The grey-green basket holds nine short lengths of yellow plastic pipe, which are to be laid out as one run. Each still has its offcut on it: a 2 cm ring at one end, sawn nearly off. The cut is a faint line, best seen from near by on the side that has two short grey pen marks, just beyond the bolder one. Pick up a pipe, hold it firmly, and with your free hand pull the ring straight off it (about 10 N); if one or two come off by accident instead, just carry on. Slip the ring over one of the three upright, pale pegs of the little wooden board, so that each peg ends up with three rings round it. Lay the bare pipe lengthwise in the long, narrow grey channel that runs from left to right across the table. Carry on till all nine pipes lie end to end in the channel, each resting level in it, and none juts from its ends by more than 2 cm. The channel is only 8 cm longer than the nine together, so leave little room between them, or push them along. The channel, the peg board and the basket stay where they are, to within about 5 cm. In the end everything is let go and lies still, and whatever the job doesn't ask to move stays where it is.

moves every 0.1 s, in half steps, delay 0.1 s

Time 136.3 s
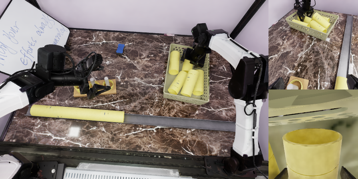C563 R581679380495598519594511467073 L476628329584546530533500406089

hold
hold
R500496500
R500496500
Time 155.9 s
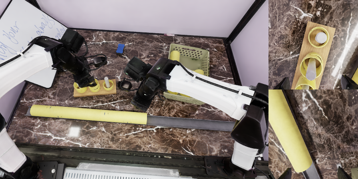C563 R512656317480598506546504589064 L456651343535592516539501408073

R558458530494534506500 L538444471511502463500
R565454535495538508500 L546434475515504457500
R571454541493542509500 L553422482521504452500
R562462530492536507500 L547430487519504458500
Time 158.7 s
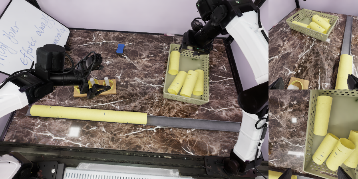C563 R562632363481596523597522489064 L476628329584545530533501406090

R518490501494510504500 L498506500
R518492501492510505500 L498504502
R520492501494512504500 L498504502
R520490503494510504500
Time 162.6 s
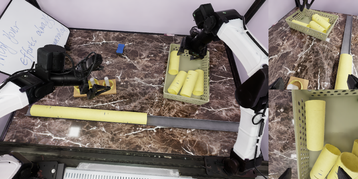C563 R564650370481596521595523480063 L476628328584546529533500406090

R493592535
R490602533
R490598529
R490584523
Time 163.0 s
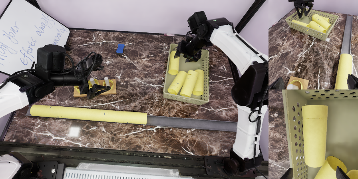C563 R563662374481596521595523480060 L476628328584546529533500406090

R489568521
R491558517
R495554514
R497548508
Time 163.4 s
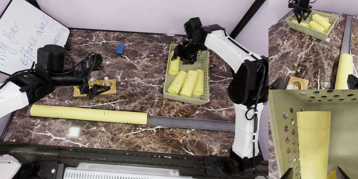C563 R562669377480595523595524480060 L476628328584546529533500406090

R496546504
R496544500
R496544500
R496544498
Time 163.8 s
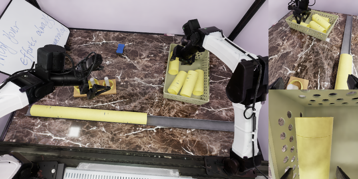C563 R562672379480595523595525480060 L476628328584546529533500406090

R496544496
R496542496
R496538494
R496532494
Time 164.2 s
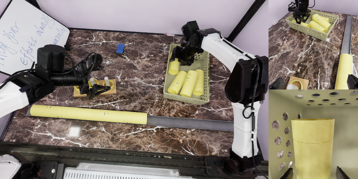C563 R562674379480595523595525480060 L476628328584546529533500406090

R495530492
R497528492
R497528492
R497528490
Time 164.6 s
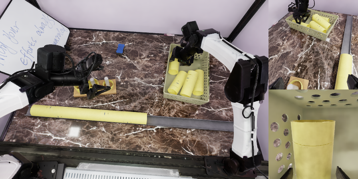C563 R562674380480595524595525480060 L476628328584546529533500406090

R497524490
R496516494
R496506498
hold
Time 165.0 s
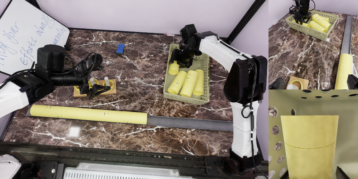C563 R561678378481596521595524480060 L476628328584546529533500406090

hold
hold
R500498502500500500460
R500498502500500500460
R502498498500502500460
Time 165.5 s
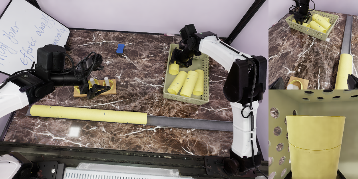C563 R561678379480596522595524480051 L476628328584546529533500406090

R502498500500502500460
R502498498500502500460
R502490500
R502484498
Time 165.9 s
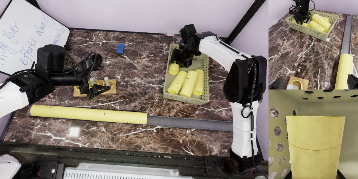C563 R561678379480596522595524479051 L476628328584546529533500406090

R502462498500498500490
R502440500
R500410498504490500490
R498386500508486501490
R498398498510484503490
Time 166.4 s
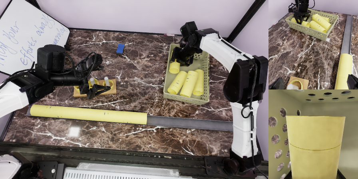C563 R561671379481596521595524481051 L476628328584546529533500406090

R489390489514474505490
R483378481521466507490
R481380485521470509490
R464378479527462512490
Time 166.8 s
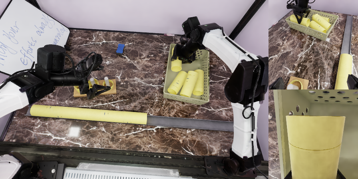C563 R561664377479595522597523490051 L476628328584546529533500406090

R451392465527456514490
R438412452527448514490
R430422449531444516490
R425430455535444517490
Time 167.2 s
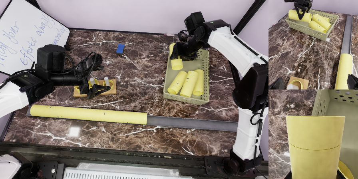C563 R553656369471593523595526514051 L476628328584546529533500406090

R425434459537444517490
R423438464540444519490
R421442466540442521490
R421446462540442521490
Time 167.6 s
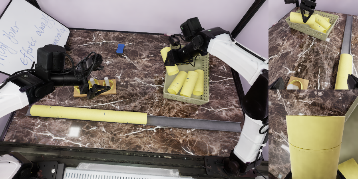C563 R545655362463590524589528536051 L476628328584546529533500406090

R421446464540442521490
R421446462540442521490
R419444460542442523490
R419446460540442523490
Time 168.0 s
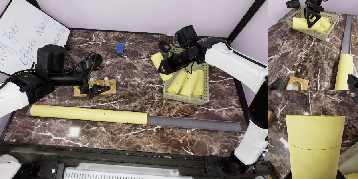C563 R536656354453585523576526559051 L476628328584546529533500406090

R421446458540442523490
R419448458540442525490 L504502504496502500500
R421454456540442525490 L509506507494504500500
R420460454538442525490 L517512515486508499500
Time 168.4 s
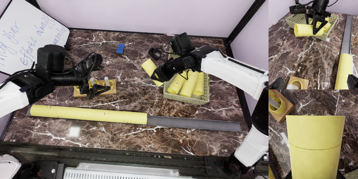C563 R526657346444580519558522579051 L476629329584546529533499406090

R420462454538440525490 L528516520480514499500
R423466458538444525490 L533516518476520498500
R431466461534448524490 L533518514474520496500
R440466468532454524490 L526516504474520496500
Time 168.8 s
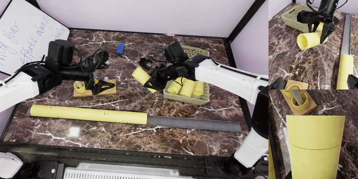C563 R517659339436576513536515592051 L481633334584549520528491404090

R455462481524466520490 L518508495480516495500
R461466485521472518490 L513502491482514495500
R465472485517474517490 L511500491484514495500
R464476481515474517490 L512500493486512495500
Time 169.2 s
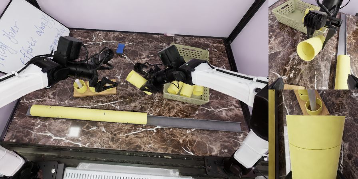C563 R512658337432572511525508597051 L484635335585551512523483404090

R466480478513476515490 L512502495486512497500
R468482480511478515490 L509504491486510497500
R475482486509482513490 L507498491490510497500
R475482486509482513490 L507498489490510495500
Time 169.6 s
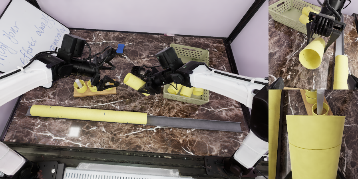C563 R510658335430571510518505598051 L485637336586551507521479404090

R475486486507480514490 L507498489490510495500
R475488484507480512490 L509498491490510495500
R477488486505482512490 L505496492490508497500
R481488489505486512490 L503494490492506497500
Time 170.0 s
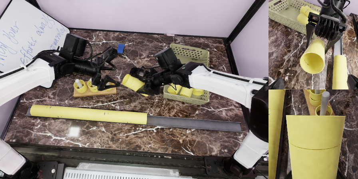C563 R508659334429570508514503599051 L486638336586551504519476405090

R483484491503488512490 L503492490494506496500
R485482493503490512490 L503492490494506494500
R485484493503490510490 L503490490496506494500
R488486495503492510490 L501492492496504496500
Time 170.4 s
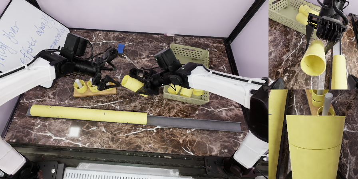C563 R507658333427568507511502599051 L486637335586551502518475405090

R492490495502494506490 L500496494
R494492496
R498496498
hold
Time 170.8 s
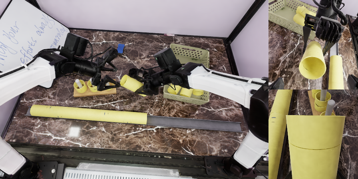C563 R506657333425566505508501600051 L486637334587550500516473405090

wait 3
L504504502500502498500
L506508502
L514516503500504498500
L520522505502504496500
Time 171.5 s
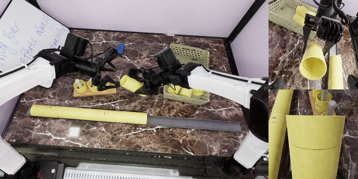C563 R506657332425566505508501600051 L487638334587550500516472405090

L528526504504506496500
L532522502504506496500
L532520498504504496500
L530512494504504496500
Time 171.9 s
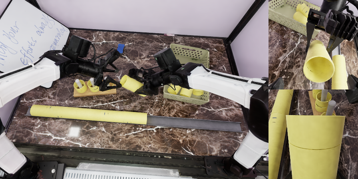C563 R506657332425566505508501600051 L489642336587549499515472405090

L527508492504504496500
L525510492
L525518492
L525520490
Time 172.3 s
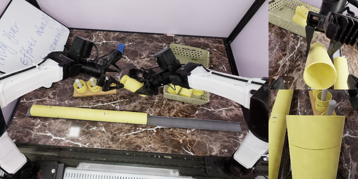C563 R506657332425566505508502600051 L491642336588548499513474404090

L523518488
L521518490
L517516491
L513516491
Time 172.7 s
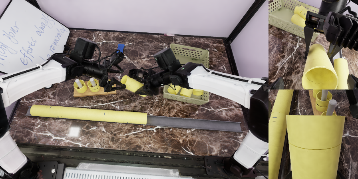C563 R506657332425566505508502600051 L493643336588547498512474404090

L511516491
L509516491
L509516491
L509516491
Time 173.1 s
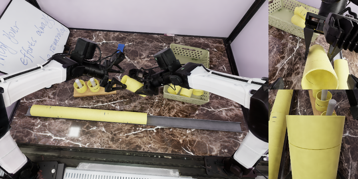C563 R506657332426567505508502600051 L493643336588547498512474404090

L507516491
L502516494
L498514498
L496510500
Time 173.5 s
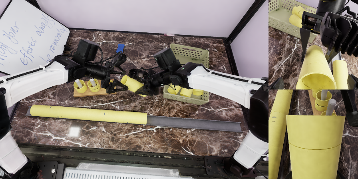C563 R506657332426567505508502600051 L494644335588547497512473404090

L498504502
hold
hold
hold
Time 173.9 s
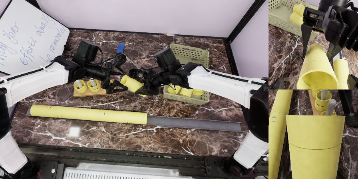C563 R506657332426567505508502600051 L494645335588548498513473405090

hold
L500498500500500500460
L500498500500500500460
L500498500500500500460
